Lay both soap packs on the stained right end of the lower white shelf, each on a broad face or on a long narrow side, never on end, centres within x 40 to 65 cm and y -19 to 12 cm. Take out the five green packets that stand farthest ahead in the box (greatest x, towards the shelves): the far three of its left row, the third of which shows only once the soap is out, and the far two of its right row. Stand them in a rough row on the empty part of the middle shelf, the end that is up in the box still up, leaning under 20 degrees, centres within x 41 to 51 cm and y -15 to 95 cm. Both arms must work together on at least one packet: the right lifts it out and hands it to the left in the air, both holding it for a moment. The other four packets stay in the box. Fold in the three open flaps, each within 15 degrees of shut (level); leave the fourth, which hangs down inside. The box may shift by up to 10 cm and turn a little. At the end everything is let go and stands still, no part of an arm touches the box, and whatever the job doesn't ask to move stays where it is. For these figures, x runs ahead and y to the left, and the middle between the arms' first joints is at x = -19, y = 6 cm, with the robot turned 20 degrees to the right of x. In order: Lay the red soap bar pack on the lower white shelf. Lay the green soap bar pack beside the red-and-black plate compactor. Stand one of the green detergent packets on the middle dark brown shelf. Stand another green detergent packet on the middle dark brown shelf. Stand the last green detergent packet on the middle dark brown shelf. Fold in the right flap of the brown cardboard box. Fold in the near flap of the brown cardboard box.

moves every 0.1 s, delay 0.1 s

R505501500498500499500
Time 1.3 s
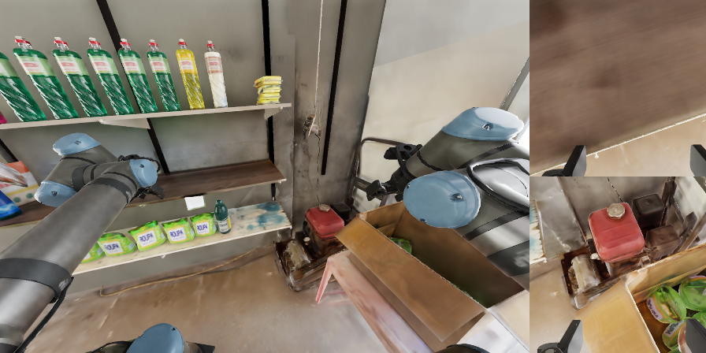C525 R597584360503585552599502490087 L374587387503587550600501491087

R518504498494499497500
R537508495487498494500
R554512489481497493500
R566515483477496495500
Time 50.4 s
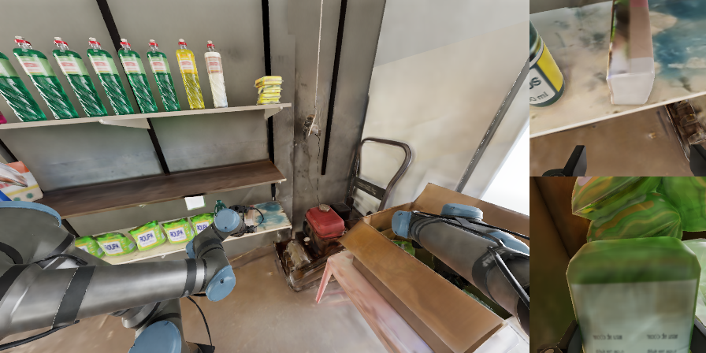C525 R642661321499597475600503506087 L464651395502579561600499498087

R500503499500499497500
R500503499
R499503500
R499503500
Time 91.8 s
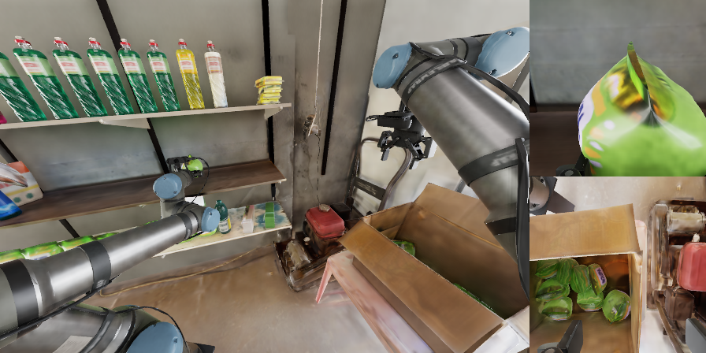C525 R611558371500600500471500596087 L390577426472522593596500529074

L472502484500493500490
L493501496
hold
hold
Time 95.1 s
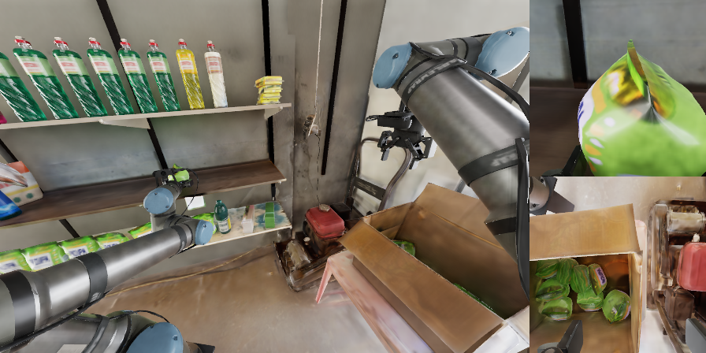C525 R611558371500600500471500596087 L384585420466522592594500534087

L515491446
L510496444501500501500
L505500453
L501503469
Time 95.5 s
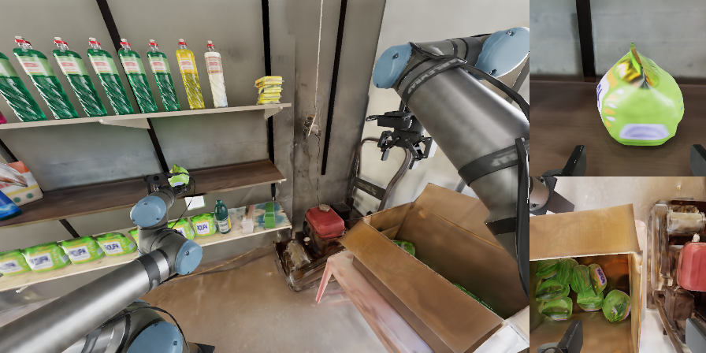C525 R611558371500600500471500596087 L388583401466521592594500535087

L500501486
L500501497
hold
hold
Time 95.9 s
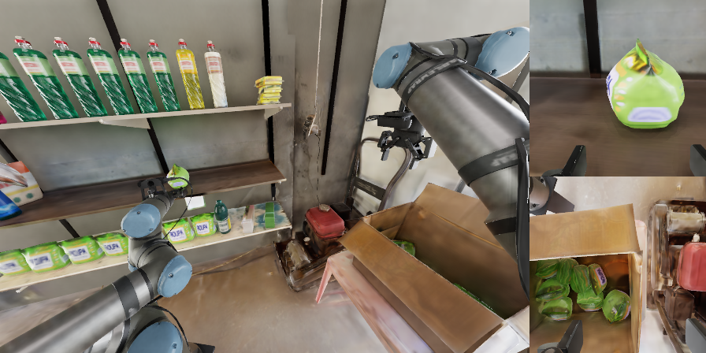C525 R611558371500600500471500596087 L388583397466521592594500534087

hold
hold
R502505500499499501500
R508518500497496502500
R517539500494493505500
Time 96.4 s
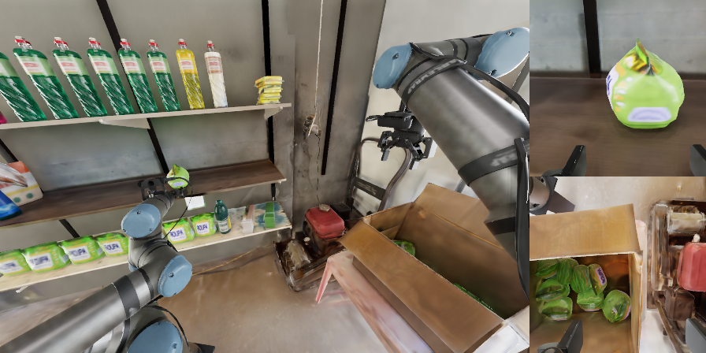C525 R612560371499600499469501595087 L388583397466521592594500534087

R526559497491490507500
R533574492490489510500
R536583484490488512500
R536588476491488515500
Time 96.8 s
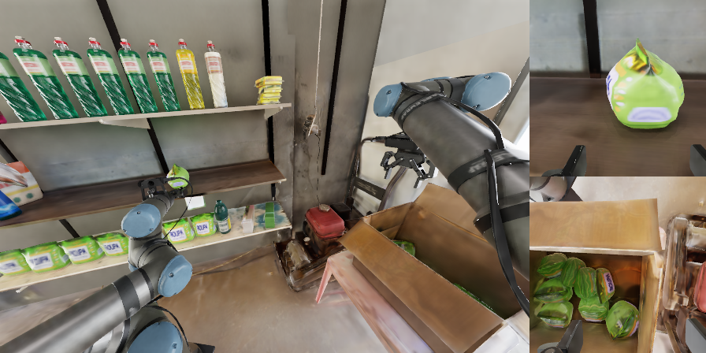C525 R622584368489599487457507590087 L388583397466521592594500534087

R533588469493488516500
R528581465495489516500
R521570465497491515500
R514554470498493512500
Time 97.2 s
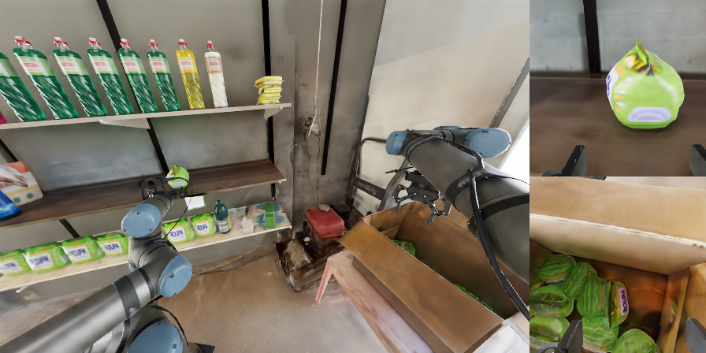C525 R633614356473593477443504582087 L388583397466521592594500534087

R508535480499496508500
R503516491500498503500
R501504498
R500501500
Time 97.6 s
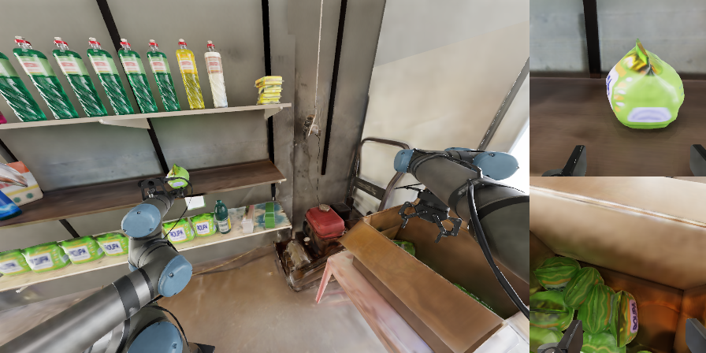C525 R635623351467591475440500580087 L388583397466521592594500534087

R500500500
R499500500
R500510502
R501536508
R501570512
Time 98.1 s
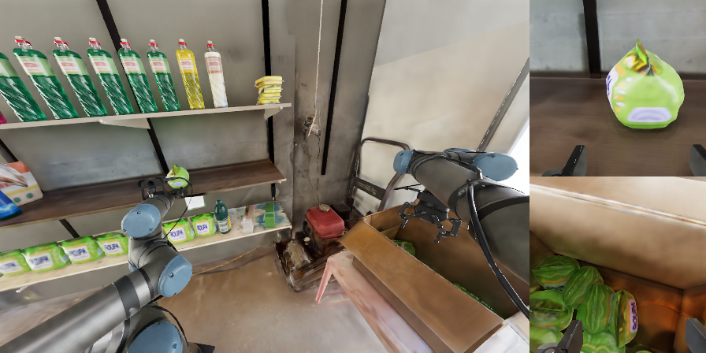C525 R635627352467591476440500580087 L388583397466521592594500534087

R498596511
R495602505
R492589498
R493560495
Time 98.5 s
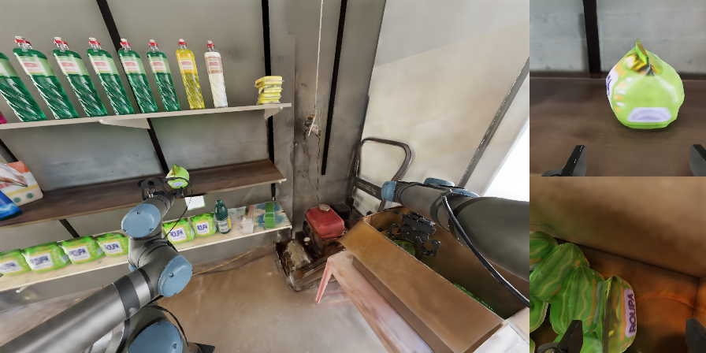C525 R634661355468591476440500580087 L388583397466521592594500534087

R496528496
R499508499
hold
hold
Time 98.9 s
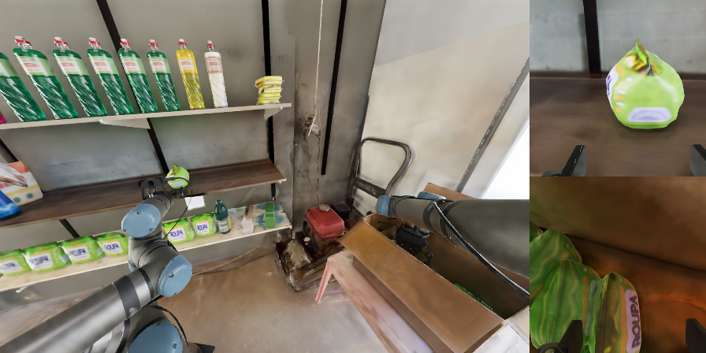C525 R633668354467591476440500580087 L388583397466521592594500534087

hold
R499506500
R499512500
R499516500
R500516499
R500514499
